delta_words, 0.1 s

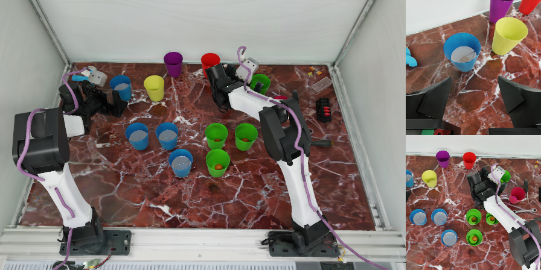R 165 836 706, 61 38 69, -75 0 66, 90. L -317 841 663, 43 32 85, 90 -6 -43, 90. Camera 923, 0 86 52, 100 -1 0

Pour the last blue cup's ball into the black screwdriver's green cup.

R right 12 up 15 near 4 tipaway 1 cw 3 tipright 2 open 1 L left 12 up 22 away 16 tipaway 4 ccw 3 tipleft 2 open 1
